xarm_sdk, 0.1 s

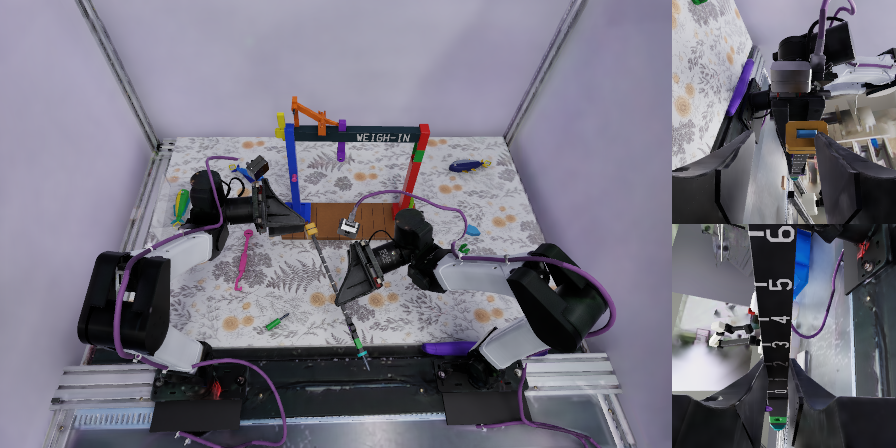R 110 8 200, -38 93 -6, 30 6 -95, 16. L 267 90 235, 11 -99 -3, -30 -6 95, 46. Camera -199 42 899, 57 -4 -82, -3 -100 2
right.set_servo_cartesian([110.3, 7.8, 200.2, -93.4, -17.2, 23.1])
right.set_gripper_position(155)
left.set_servo_cartesian([267.5, 90.2, 234.7, 91.8, -18.0, 5.9])
left.set_gripper_position(449)

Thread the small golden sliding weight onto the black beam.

right.set_servo_cartesian([110.3, 7.8, 200.1, -93.4, -17.2, 23.1])
right.set_gripper_position(0)
left.set_servo_cartesian([265.9, 90.1, 228.6, 92.2, -16.6, 5.8])
left.set_gripper_position(456)
